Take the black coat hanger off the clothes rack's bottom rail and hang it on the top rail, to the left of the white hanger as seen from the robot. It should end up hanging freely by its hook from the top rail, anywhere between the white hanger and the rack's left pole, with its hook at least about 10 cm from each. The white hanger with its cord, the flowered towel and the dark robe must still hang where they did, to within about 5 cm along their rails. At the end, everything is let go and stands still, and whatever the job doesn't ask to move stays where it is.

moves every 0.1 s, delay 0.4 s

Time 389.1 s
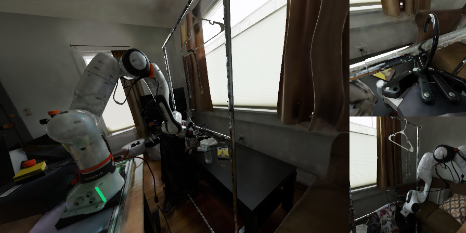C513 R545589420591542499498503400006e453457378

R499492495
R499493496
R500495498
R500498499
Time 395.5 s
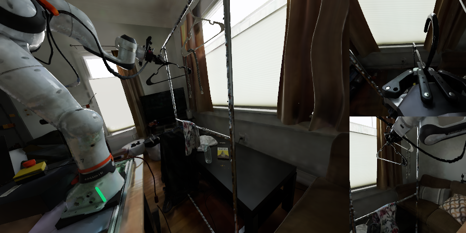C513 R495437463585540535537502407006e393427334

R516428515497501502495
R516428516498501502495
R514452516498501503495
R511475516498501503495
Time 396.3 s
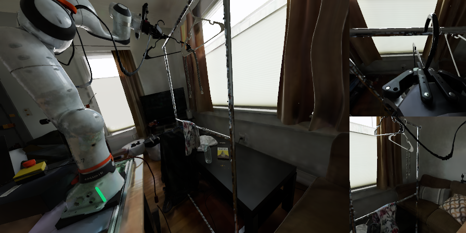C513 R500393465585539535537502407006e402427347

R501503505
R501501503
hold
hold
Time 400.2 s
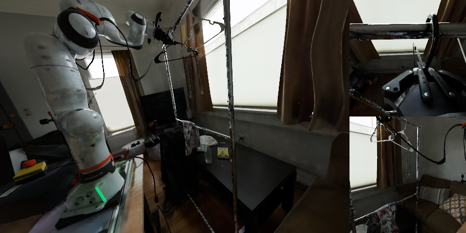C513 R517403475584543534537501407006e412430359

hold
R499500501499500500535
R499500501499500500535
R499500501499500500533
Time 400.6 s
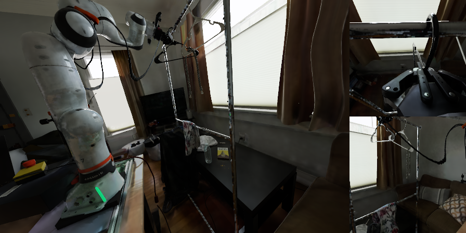C513 R518403474584542534537501407006e412429358

R500500501499500500522
R501500500499500500512
hold
hold
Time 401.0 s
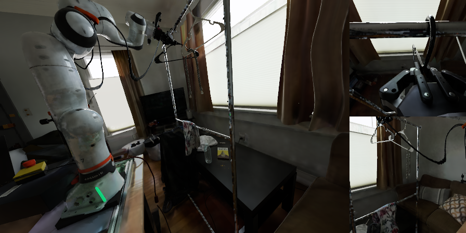C513 R517403474584542534537501407023e411429358

hold
hold
hold
hold
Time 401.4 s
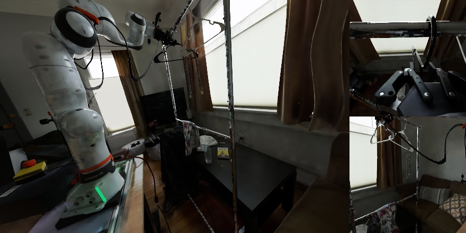C513 R517403474584542534537501407041e411429358

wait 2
R488495496500500500540
R476492492500500500540
R457486484501500500540
R442483476501500500536
R433483471501501501526
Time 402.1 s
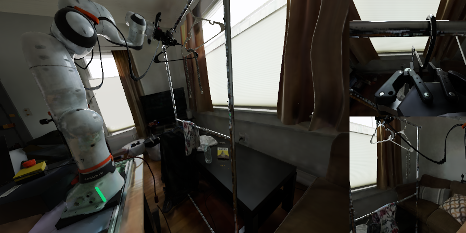C513 R517403474584542534537500407042e411429358

R430486469501501501516
R440491472502501501506
R451496475
R471503482
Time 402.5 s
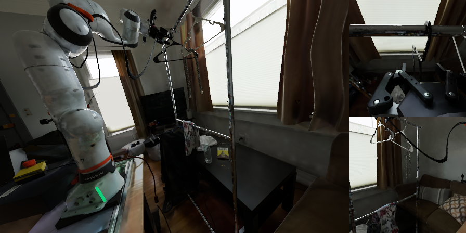C513 R507398472584542534538499407078e407428355

R486507489
R496509494
R500508497
R500507498
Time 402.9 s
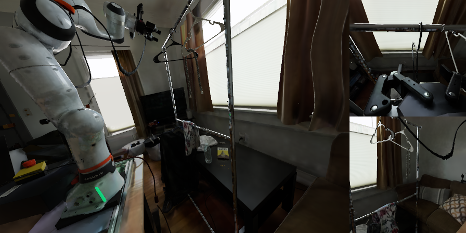C513 R489392465584542534538499408089e400427346

R500505498
R499503498
R499501498
hold
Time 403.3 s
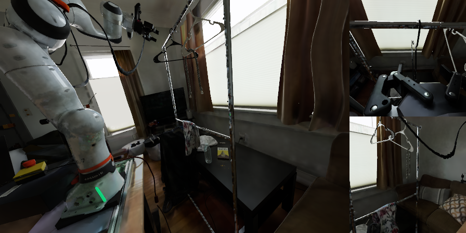C513 R487393463584542534538499407089e398427343

hold
hold
R501500502
R501500503
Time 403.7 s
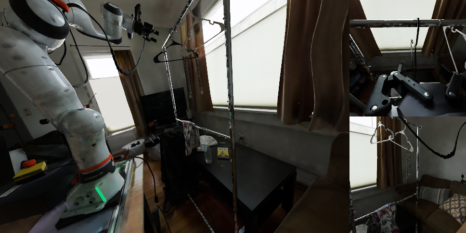C513 R487394462584542533537500407089e398427343

R501499502
hold
hold
hold
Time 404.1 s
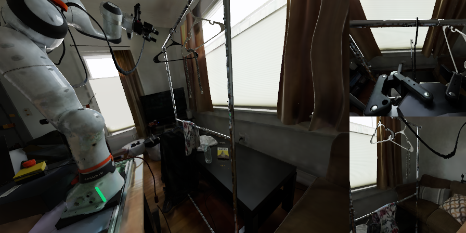C513 R487394462584542533537501407089e398427342

hold
hold
hold
hold
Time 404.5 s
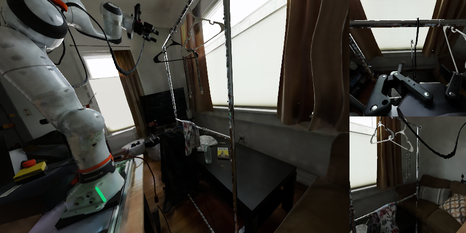C513 R487394462584542534537501407089e398427342

hold
hold
hold
hold
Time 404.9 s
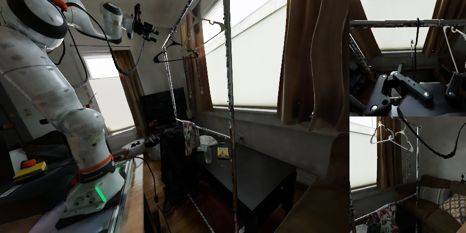C513 R487394462584542534537501407089e398427342

hold
hold
hold
hold
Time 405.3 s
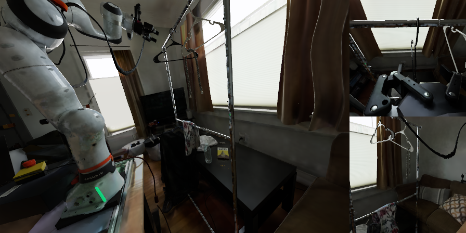C513 R487394462584542534537501407089e398427342

done
